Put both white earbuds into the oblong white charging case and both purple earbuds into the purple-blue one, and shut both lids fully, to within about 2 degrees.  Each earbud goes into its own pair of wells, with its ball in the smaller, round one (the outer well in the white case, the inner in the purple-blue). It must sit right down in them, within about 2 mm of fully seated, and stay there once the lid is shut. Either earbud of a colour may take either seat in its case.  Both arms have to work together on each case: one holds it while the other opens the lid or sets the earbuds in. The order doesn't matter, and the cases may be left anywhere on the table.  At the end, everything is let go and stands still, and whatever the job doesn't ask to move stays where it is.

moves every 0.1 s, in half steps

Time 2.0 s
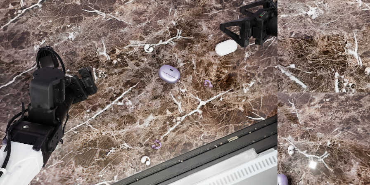C579 R557652328430558542568536564095 L456668295505574567593472523095

R512514496497506490487 L510496491497500503460
R524528494494512483487 L519494484494500504460
R533540487491518473492 L541478478491502505460
R537546478489520468500 L565458478495506507484
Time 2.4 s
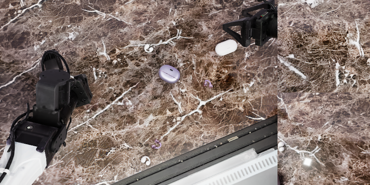C579 R560656327437564544574533559083 L459670292505578563594476523046

R534542475489518468500 L568440486500504504490
R536538475491518468500 L568424493506504502500
R538532481493520469500 L565418494506502502500
R536530480493520469500 L568414493506502502500
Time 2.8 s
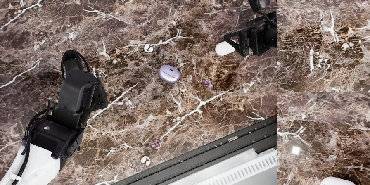C579 R564663323450575543582524552083 L471665289507579560596479517041

R527520487494516476500 L551426497508500501500
R527520487494518476500 L550430494506500500500
R525520486495518474500 L549436490504500501500
R526522483494518472500 L567424488506504502500
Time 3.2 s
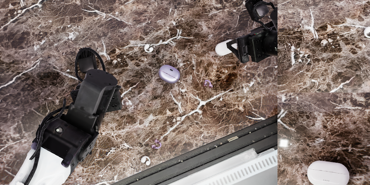C579 R568668319463582543587515546083 L480657288509579560597479513041

R520512488496516479500 L558432495506502500500
R518510492497516481500 L554442494504502501500
R513510490497514481500 L552452493501502503500
R510512487495512481500 L566448492500504504500
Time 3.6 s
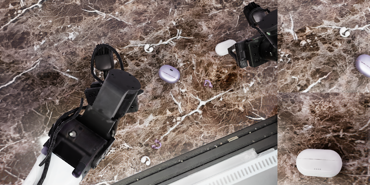C579 R571672317474587541591508541083 L490650286512578561597479508041

R506508490496510483500 L559450493
R509504493499510487500 L558448491503502503500
R508500497500510489500 L555450487500502504500
R506500496500508489500 L565446483500504506500
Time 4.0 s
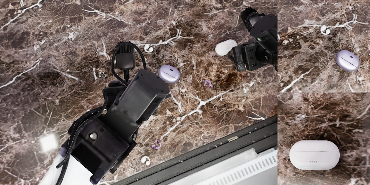C579 R572674315481590539593504537083 L500643285514579560598480503041

R501496498501506492500 L576440483500506506500
R496492500 L574440482500506506500
R492488503503502499500 L569444483500504506500
R491486505 L543460485500502506500
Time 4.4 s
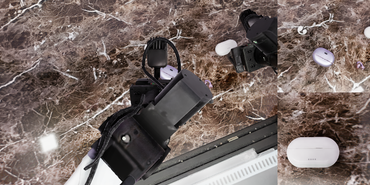C579 R572675314483591539593502536083 L514635283518579559598481496041

R493486506 L543460485500502506500
R493486506 L546458482499502508500
R494488504 L562446484500504506500
R496488505 L549458485
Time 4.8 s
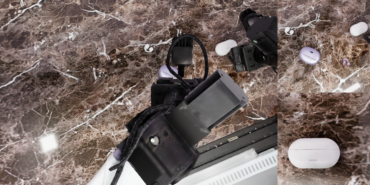C579 R572675314483590539593502536083 L524629281519579558598482492041

R496490505 L535466482500502506500
R499494502 L523472486499500508500
L529466488
L530468488502500505500
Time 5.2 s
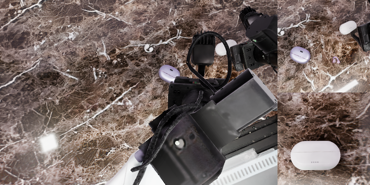C579 R571674315483590540593502535083 L530625280520580556598483490041

L516482487
L508484490500500504500
L506484491
L511480494
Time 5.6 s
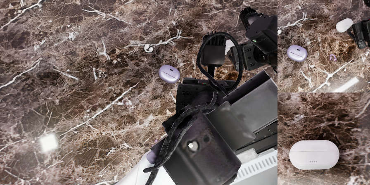C579 R571674315484590540594501535083 L532623279520581555598484489041

L514480497504498500500
L513482499505498498500
L512482503508498497500
L510480506509498495500
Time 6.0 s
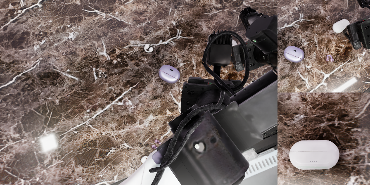C579 R571674315484590540594501535083 L534622279520581555598484488041

L509480506509498495500
L509480506509498495500
L509480506509498495500
L507480505509498495500
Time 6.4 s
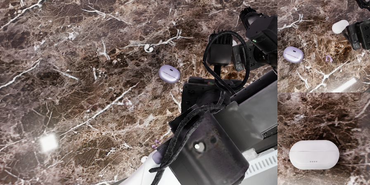C579 R571674315484590540594501535083 L534622279521580556598483488041

L507482503509498495500
L506482502506498496500
L504486500505498498500
L500488500
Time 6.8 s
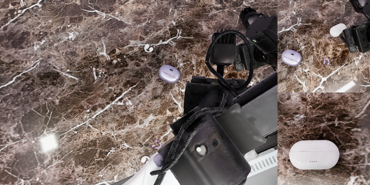C579 R571674315484590540594501535083 L536621279522578558598482488041

L497492501
L497496501
hold
hold
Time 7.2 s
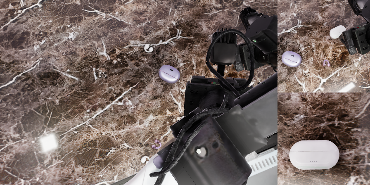C579 R571674315484590540594501535083 L536620279522578559598482488041

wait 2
L498504499
L498504499
R490506504501498503500 L498504499
R479510509 L498504499
R465524518502498505500
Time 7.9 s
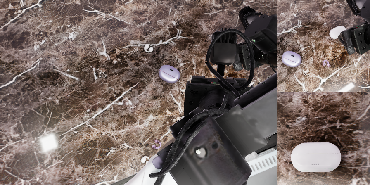C579 R570675315483590540594501535083 L535620279522578559598482488041

R456536523501498507500
R460526520503498508500
R468528520503498508500
R480528518502498505500
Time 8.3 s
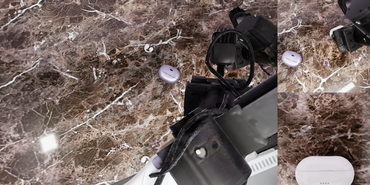C579 R566679318482589541594502535083 L535620279521578559598482488041

R488534514
R496532509
R502530505496498499500
R505528504
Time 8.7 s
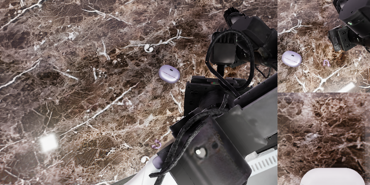C579 R564682320481589542593503536083 L535620279521578559598482488041

R509532504
R509532504495498496500
R510528502
R511526500495498496500
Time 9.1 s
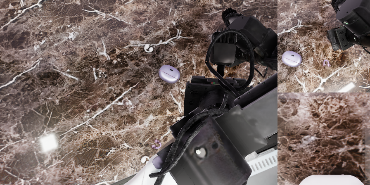C579 R564685321482589541593502536083 L535620279521578559598482488041

R511524500
R514522497494498498500
R517522494493498495500
R518520492493498495500
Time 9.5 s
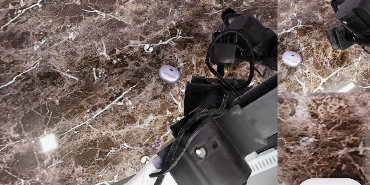C579 R564686321482589541593502536083 L535620279521578559598482488041

R516516493495498496500
R514516493495500496500
R514516493495500496500
R514516493495500496495
R514516493495500496495
R510510496496500499491
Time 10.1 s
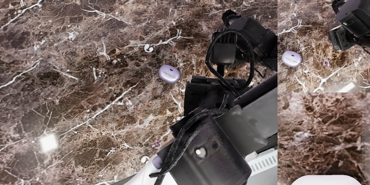C579 R565688320484590540593501536078 L535620279521578559598482488041

R505504498498498499491
R500500500498498499491
R497498501500498500491
R497498501500500500491
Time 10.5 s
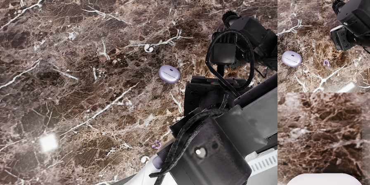C579 R566688320484591539593501537069 L535620279521578559598482488041

R497498501500500500491
R497498501500500500495
R497498501500500500495
R497498501500500500495
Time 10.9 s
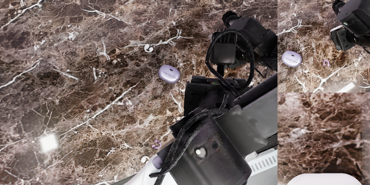C579 R566688320484591539593501537068 L535620279521578559598482488041

R497498501500500500506
hold
hold
hold
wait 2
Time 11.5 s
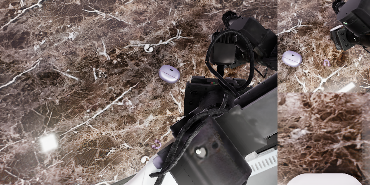C579 R566688320484591539593501537068 L535620279521578559598482488041

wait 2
R507490494499498497500
R511482489496498494500 L498500499
R494464489503488499500 L500500500
R474446490509480506500
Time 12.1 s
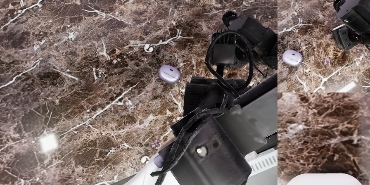C579 R567687319486592537593499538068 L535621279521578558598483489041

R447440487517468516500 L502494501
R424442485523458522500 L502494501
R414450478526452526500 L502492501
R410456477530450527500 L502494501
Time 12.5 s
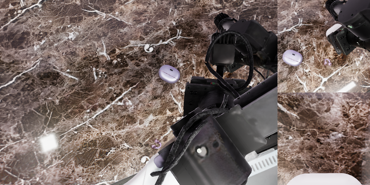C579 R558681317473587540584501554068 L535621279521578558598483489041

R412454471531450530500 L502494501
R415454466531450530500 L502494501
R416448462532452532500 L502494501
R415442460534452533500 L502494501
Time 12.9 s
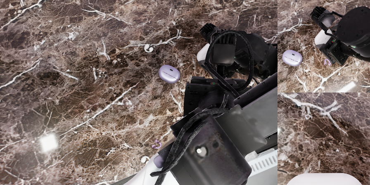C579 R547678311455579541569501573068 L535620279521578559598482488041

R422438454534452533500 L502494501
R426436449534452533500
R434434445533454535500
R437432442533454535500 L498506499
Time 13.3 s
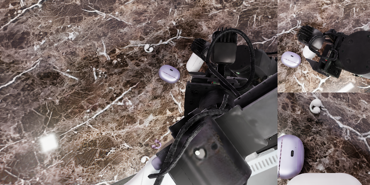C579 R538673304439569539551496586068 L536619279522577559598481488041

R441430438533456535500 L498508499
R442424434535456538500 L498506499
R448420430535456538500 L498506499
R455418428534456539500 L498506499
